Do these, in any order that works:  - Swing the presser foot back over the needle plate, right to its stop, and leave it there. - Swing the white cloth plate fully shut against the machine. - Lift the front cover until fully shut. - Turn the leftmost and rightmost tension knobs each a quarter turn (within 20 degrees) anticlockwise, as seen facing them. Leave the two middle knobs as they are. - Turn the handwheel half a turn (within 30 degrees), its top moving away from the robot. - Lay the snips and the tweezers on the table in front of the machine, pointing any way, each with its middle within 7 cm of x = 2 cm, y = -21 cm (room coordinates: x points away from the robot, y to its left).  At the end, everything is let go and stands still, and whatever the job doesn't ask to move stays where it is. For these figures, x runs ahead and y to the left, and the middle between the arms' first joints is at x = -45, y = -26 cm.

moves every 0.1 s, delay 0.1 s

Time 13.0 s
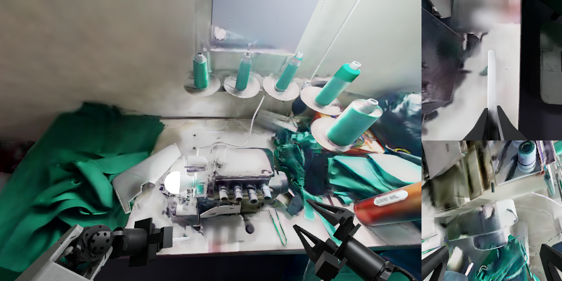C556 R566616272444541572518421559089e659583146 L475646256557582506510500401009e406582153

R522531536509481505500
R510526537519479499500
R503522536524479496500
R498512525516487498500
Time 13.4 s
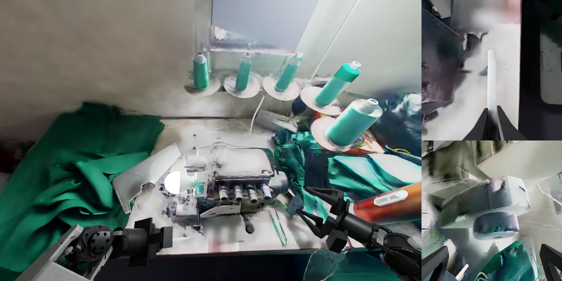C556 R575629285424529559506414551089e657584155 L475646256557582506510500401009e406582153

R498506517508493499500
R496502512508493500500
R497503507505495499500
R502502506
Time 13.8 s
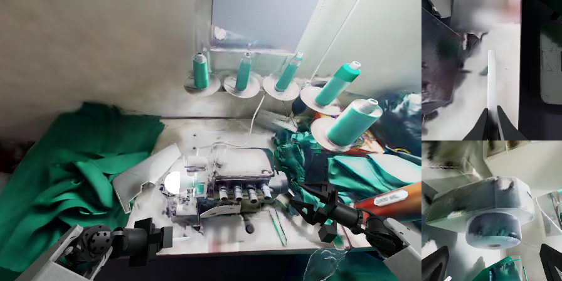C556 R573633290418523552499408538089e652587163 L475646256557582506510500401009e406582153

hold
R499498500
R499498500
hold
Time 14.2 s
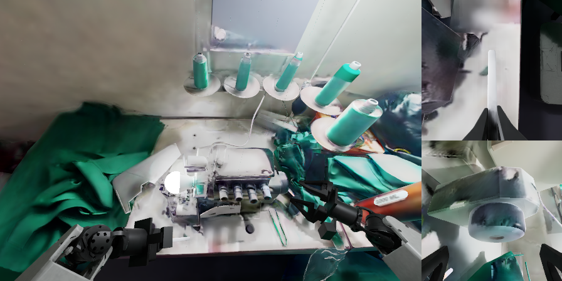C556 R574633291418523552498408538089e651587164 L475646256557582506510500401009e406582153

hold
hold
R494502506501500500500 L507500498
R488504512503500500500 L514499496
R479504519504500501500 L529499495501499500492
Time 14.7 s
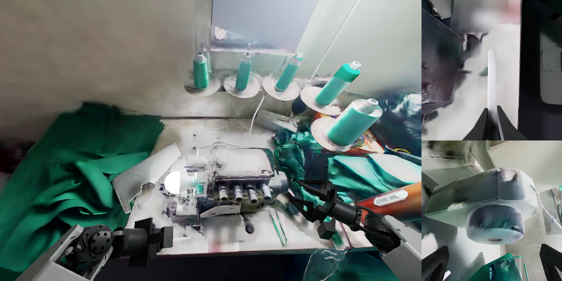C556 R574633291418523552498407538089e651587165 L475646256557582506510500401009e406582153

R475507522504500501500 L542501494
R480505518503500501500 L552504494
R486501513 L554505498
R494501505501500500480e500498509 L547506503
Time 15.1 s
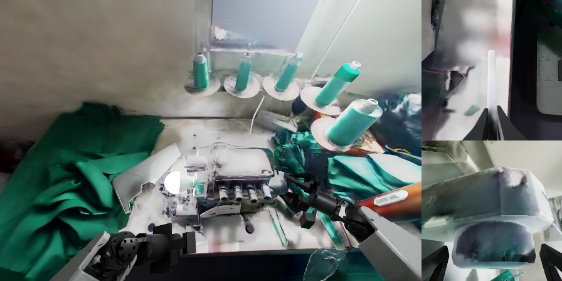C556 R564635299417518553500405532089e642592171 L491648253556582505511499401009e412587154

R499501502501500500480e505495506 L543504507
R502500501501500500490 L528507508
R502499501 L516511506
R501499501492500500500 L507514503
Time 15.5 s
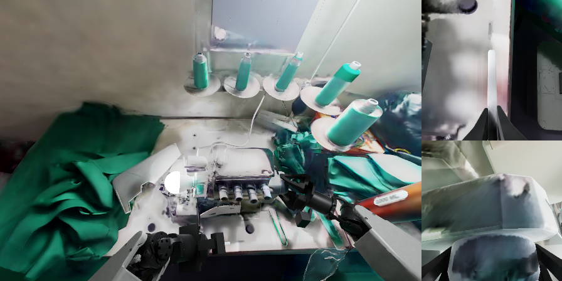C556 R562636299417518553500405532074e642592173 L506650254558581506511499401009e420593157

R501499501484500500500 L505515502
R502500501471500500506 L504511502
R502500501466500500500 L505508500
R501498501473500500500e506490516 L503504501
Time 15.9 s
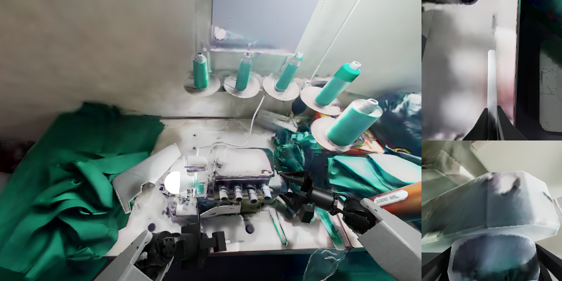C556 R562636299417532546499417556074e643590176 L507654254557582506511499401009e422594157

R500497501472500500500e503491520 L501502502500499500520
R501498500480500499500 L500502502500499500520
R500497501474499500500 L500502502501500500516
R501500500463500500500 L500502502
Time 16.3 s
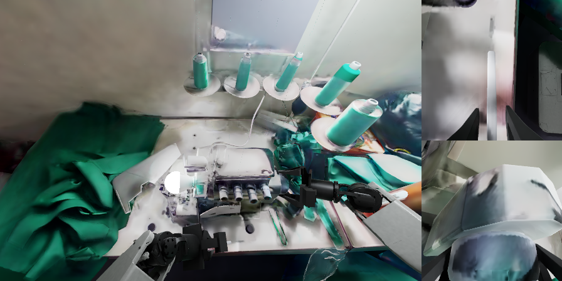C556 R562636299418548531498444583074e643586184 L507655254558581505511499401026e423595157

R500497500455499500500 L500502502
R499496500457499500500 L498498502
R499495501458498500500 L496493501
R499496501468498500500 L494481500503501503500
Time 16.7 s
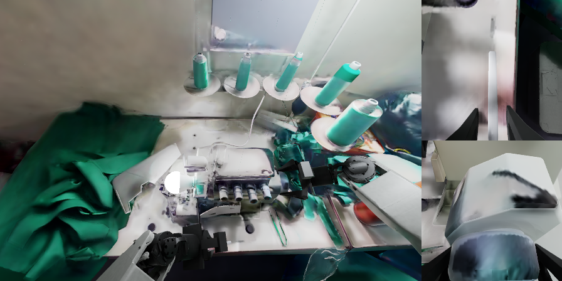C556 R562636299418558503498493600074e638584195 L507655254558581506511499401027e423595157

R499496500478498501500 L493470499506503504500
R501498501490500500517 L497459498516508511500
R499498499497499501517 L501454499525513518500
R501500500500500500511 L507449498531517521511
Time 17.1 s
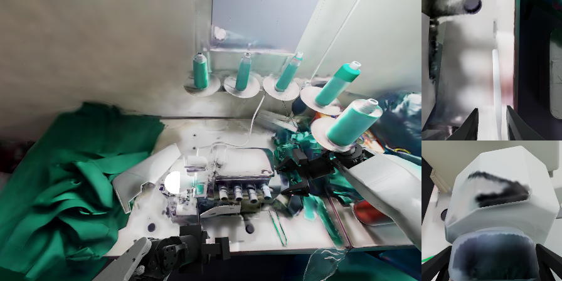C556 R562636299419556482497527596083e631581206 L505644255547587516504516401027e417590158

L509447498532517521511
R502498499508500500500 L508448501533517522506
R505495500518500500500 L506449504533517522500
R507493495530500500500 L506451508533517523500
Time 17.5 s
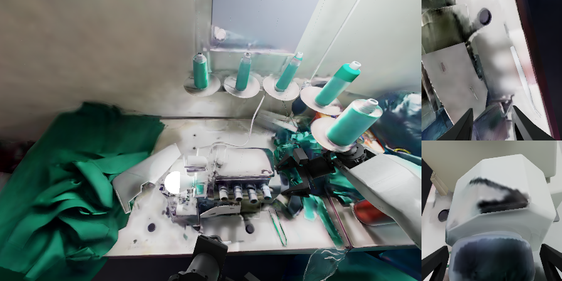C556 R562634300419557486497519598089e633581204 L509625254525584547470553421037e408582164

R509494490536500499500 L505454510533516523500
R508495482539499499500 L506457513532516522500
R505497479536499499500 L506459514532516522500
R503500481522499500500 L503476509518509513500e498496505
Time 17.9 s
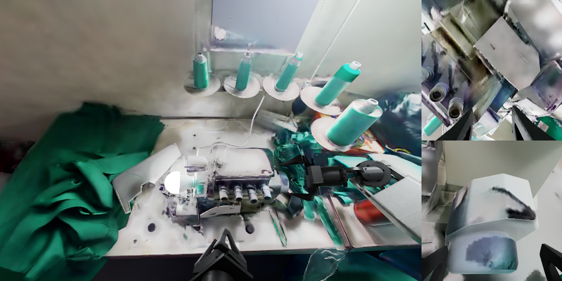C556 R564629299418555518498466594089e645583189 L512608258514561578435565460037e405577171

R502505481523499500500 L501489513511506509500e501500503
R503504486535500499500 L503494519513506510500
R503508485536500500500 L504501515510506508500
R501512486522500501500 L503502507503502503500
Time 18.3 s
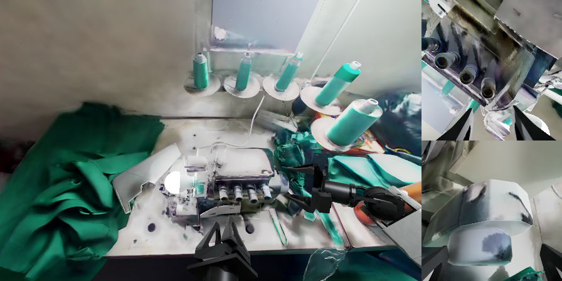C556 R566627296418541540498428569089e651584176 L512602265514546588422559482037e405575173

R503516487522499500500 L501501506502501502500
R503510495523500500500 L501498505
R502508495520500501500e490511487 L500499502
R499510494508499500500
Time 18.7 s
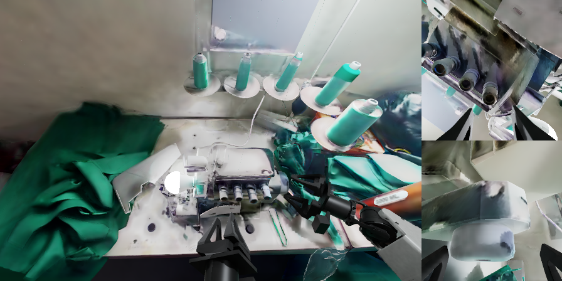C556 R567629294418526550499410544089e651586169 L513603267514544589420558485037e405576174

R498508495
R499502499
hold
hold
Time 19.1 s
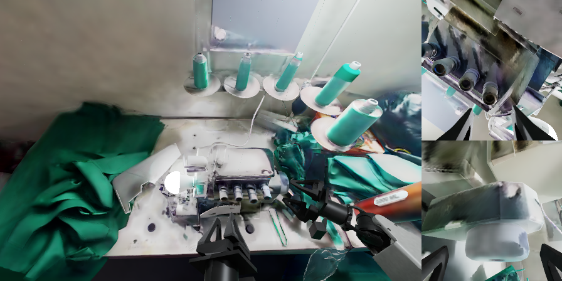C556 R568633291417523551498407538089e649588167 L513603267514544589420558485037e406576175

R499501506501500500500 L501502508
R497503512503501500500 L501503517
R493505518504501500500 L501504528
R490507521504500501500 L501503534
R491505517503500501500 L501502528
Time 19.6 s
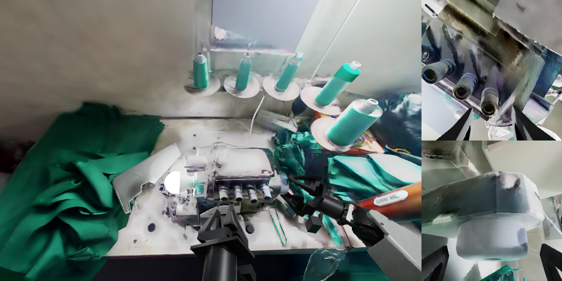C556 R567634297418520553499406534089e646590169 L513605273515544589419557485037e407576177

R493503511 L502501518
R496502504501500500480e500498507 L502500507500500500477
R497502500501499500480e502497504 L502500502500500500477
R500500501500499500490 L501501500499500500488
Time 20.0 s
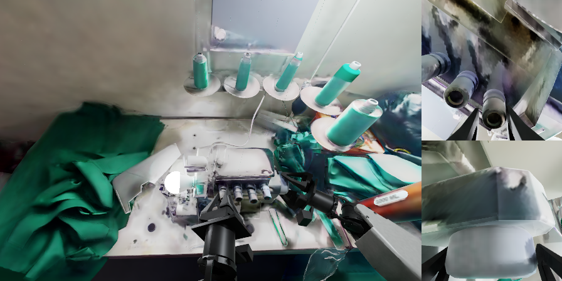C556 R563635300417518553500405532080e642592173 L512604280514543589419557485026e409576180

R501500501500500500495 L501500500500501499493
R501500501500500500495 L501500500500501499493
R500501500500500499495 L502500499500501499493
R500500501500500499505
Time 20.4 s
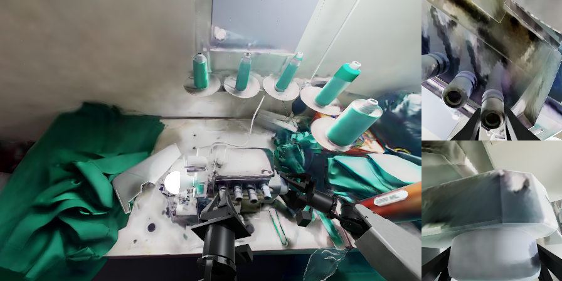C556 R563636300417518552500405532075e642591174 L512605280514543589420557485022e409576180

hold
R500499500492500500500 L501499500500498492490
R500500500485500500500 L501500500500496484490
R500501499472500500500 L502498500500494473490
R500501500465500500500 L502499500500492466490
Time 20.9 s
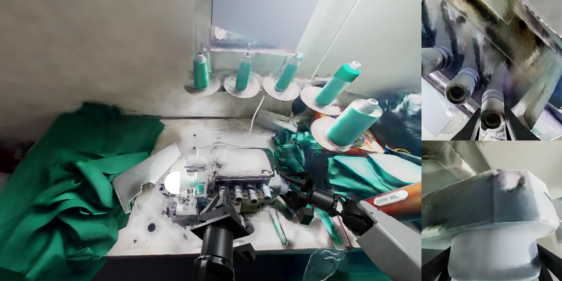C556 R563636300417526549499411546075e643590175 L512605280517541590431570481022e409578177

R500499500473500500500 L503502498500495479490e508518475
R501497502471500499500 L503503497500495479490e513522470
R501497502479500499500 L503503497499496485490
R501496502474500500500 L503501498500494476490
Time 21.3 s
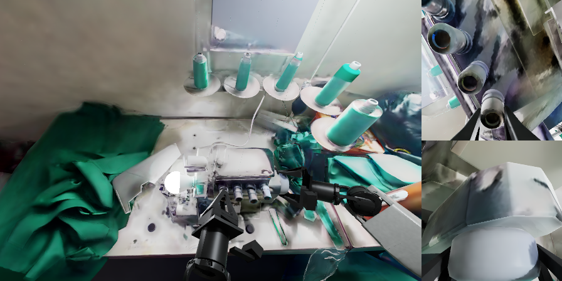C556 R563636299417545533498438578075e644587182 L512605280522534592459588478022e412584167

R501498501463500500500 L502501499499492468490
R500498501456499500500 L504498500500491461490e536536451
R501496502458499500500 L504503497499490460490e546539445
R501496501458499499500 L504503497499489455490e555539443
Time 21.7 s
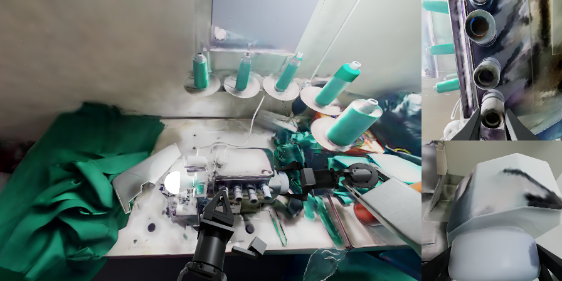C556 R563636299418557506497486599075e639584194 L512605280525524594496597476022e419592155

R501496502469499499500 L504502497499488453490e561537444
R501495503479499500500 L504502497499488452490e566533447
R501498502491500500516 L504502497499491462490e556525459
R500499501497500500516 L504502498499493472490e543517471
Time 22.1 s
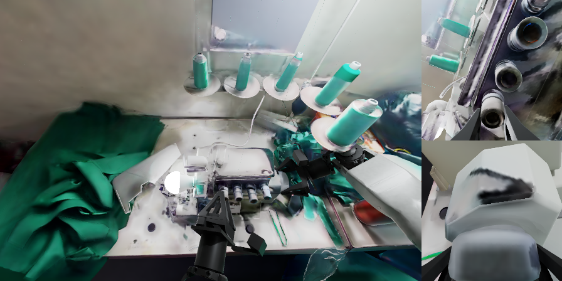C556 R563636299419556481496527596077e631581206 L512605280522512597545587479022e435602140

R501501499500500500511 L504502498499497487490
L503500499
R502498499510500500500 L502500500500501501517
R505495499520500500500 L502500500500501501517
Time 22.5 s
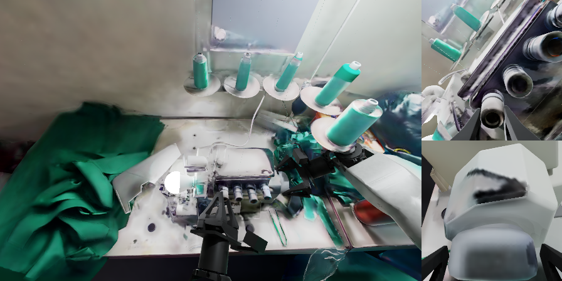C556 R563635300419556482497525597089e632581205 L512605280518507598562577483023e445606134

R508492494530500500500 L501498494500500501513
R507499490523500499500 L500499493
R507500487526500499500 L501498488
R504500490520500499500 L500501491
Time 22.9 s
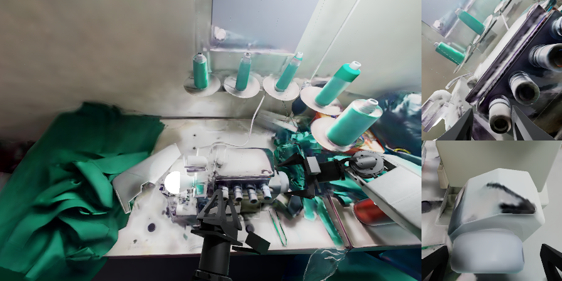C556 R564631300418557502497492600089e640582196 L512603280518505598562577484038e445606134

R500489483522499501500 L500500482
R502492485515499500500 L500500486
R503488480520499500500 L500497478
R504494485515500499500 L500501485
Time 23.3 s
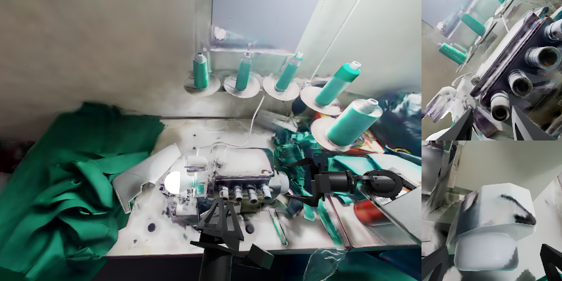C556 R565626297417553520497461592090e648583186 L513601275518505598562577485038e443605131

R507500476493512503500 L481500481490502495500
R509505472475525507500 L463502478481504489500
R509506468472530508500 L444501483475502485500
R504508465473527508500 L442509488471502484500
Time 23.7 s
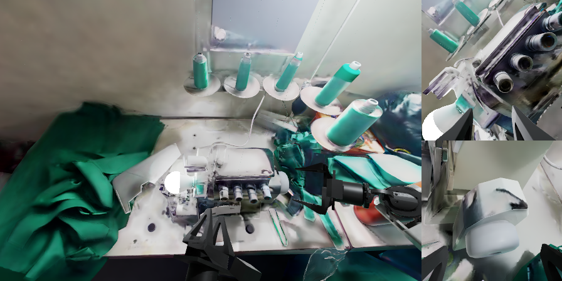C556 R570623292422552536522469592090e654582173 L503601267523519595570565470038e437601123

R503510473482517505500 L469509493482502490500
R498512475487516502500 L468508501486500493462
R497507483491515500500 L483507500490501495462
R495508477489518501500e485517468 L462506508488498494478
